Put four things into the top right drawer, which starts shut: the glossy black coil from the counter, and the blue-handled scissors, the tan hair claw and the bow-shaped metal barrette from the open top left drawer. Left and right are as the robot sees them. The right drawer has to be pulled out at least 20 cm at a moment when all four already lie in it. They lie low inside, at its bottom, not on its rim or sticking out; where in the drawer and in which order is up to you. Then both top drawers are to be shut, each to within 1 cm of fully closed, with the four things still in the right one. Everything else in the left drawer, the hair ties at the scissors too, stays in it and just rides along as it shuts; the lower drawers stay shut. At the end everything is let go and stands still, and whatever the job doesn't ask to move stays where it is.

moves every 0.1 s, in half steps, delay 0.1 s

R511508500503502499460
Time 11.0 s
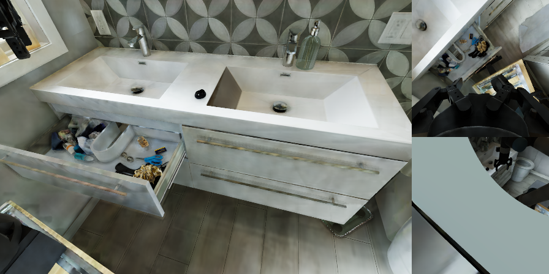C545 R399539360497600496551499414085

R521516502504504500460
R551538502510512497460
R570554503512518496465
R595574504517522494481
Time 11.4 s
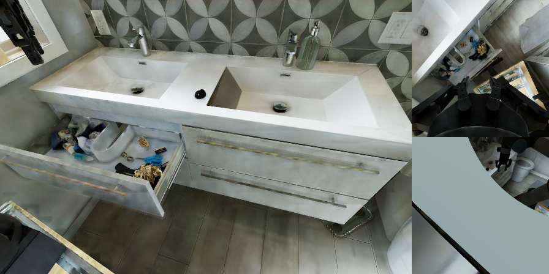C545 R406543361498600501547502412046

R601580504519524495491
R607586505520524497500
R606586504520526497500
R606588504520524499500
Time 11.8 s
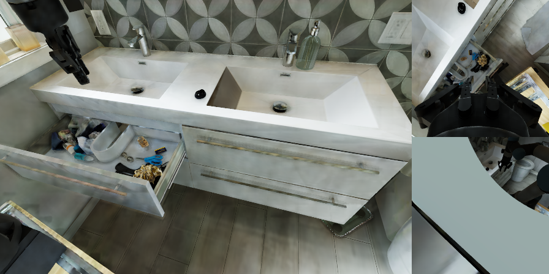C545 R425557362503599514534512407032

R606588504520524499500
R606588504521524502500
R606586504522524500500
R606586504523524502500
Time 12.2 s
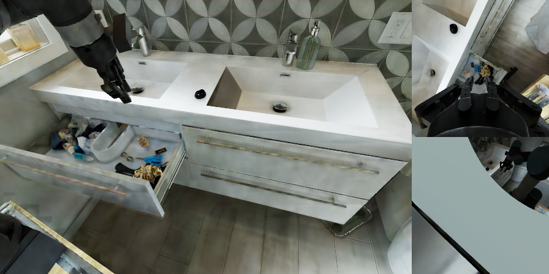C545 R445572363507596526519524405032

R606586504523524502500
R604588503522524504500
R604588503522524504500
R604586503524524505500
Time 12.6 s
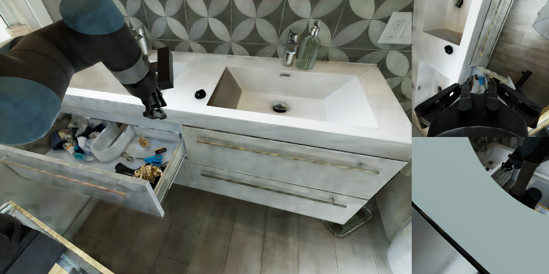C545 R465587364512592538505538408032

R606584504524524505500
R605584506524522505500
R605586506525520507500
R602590509525520507500
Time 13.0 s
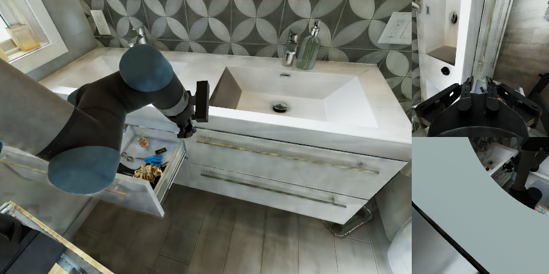C545 R485602365516585550491552415032

R598596512522520509500
R586608522519516507500
R575618529515512506500
R547616539509506504500
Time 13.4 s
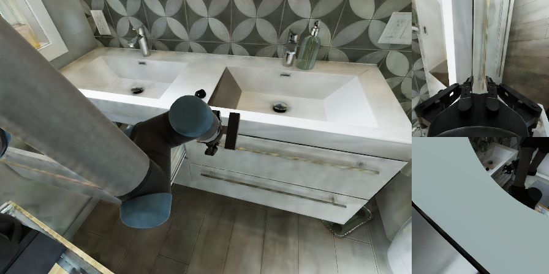C545 R503620368519578559479562425032

R527606547
R510574542
R506550530
R501522515
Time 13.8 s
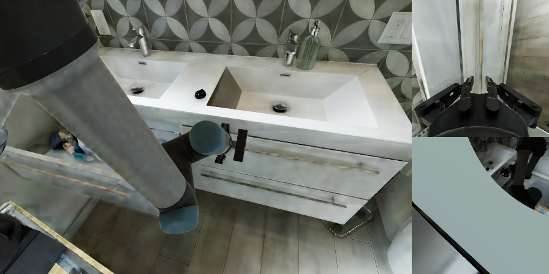C545 R509637376520576561477564427032

R498512506
R496504500
R496502500
R496502500
R496504500
R496502499
R498502499
hold
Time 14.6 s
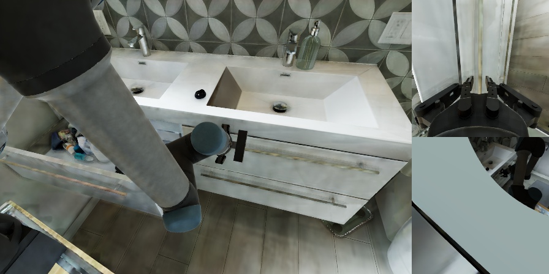C545 R509639377519577561477564427032

hold
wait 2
R500508504500500500486
R501516509500500500486
R501522513500502500488
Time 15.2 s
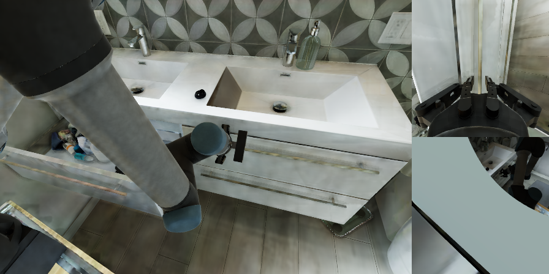C545 R509640377519577561477564427024

R501520513
R499514502
R498506493
R493502474
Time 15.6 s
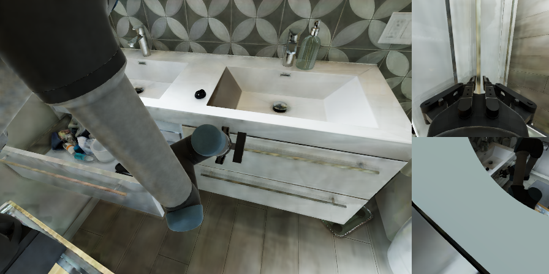C545 R509643379520577561476564427018

R487500461
R478500429
R472500410
R466500386
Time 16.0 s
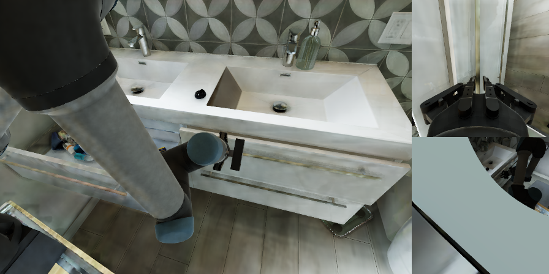C545 R506643370520576561477565427018

R463500379
R461500372
R461500372
R462500374
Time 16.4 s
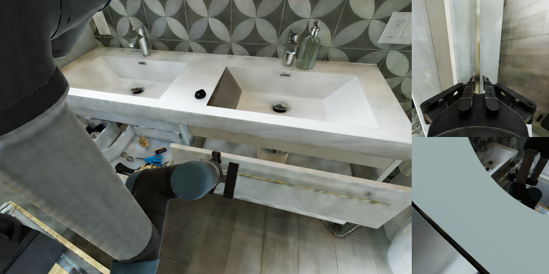C545 R499643349520576562477565427018

R464500377
R466500388
R468500398
R475500413
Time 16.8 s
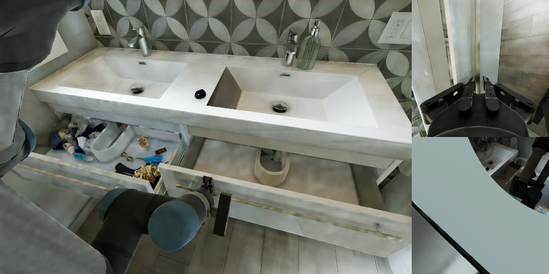C545 R493643327520576561477565427018

R478498423
R482498440
R484498451
R491498469
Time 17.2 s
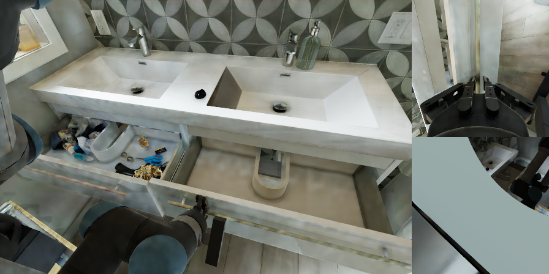C545 R488643315520576561476565427018

R495498479
R498498489
R500498494
hold
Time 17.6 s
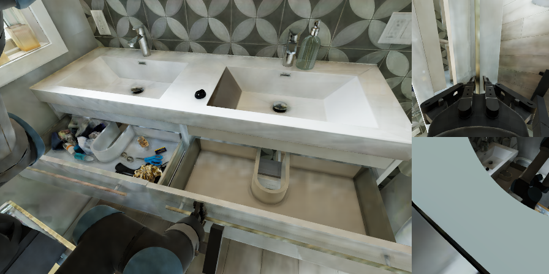C545 R487643311520576561477565427018

hold
hold
R498488489500500500540
R496478481500500500540
R493454480497500501540
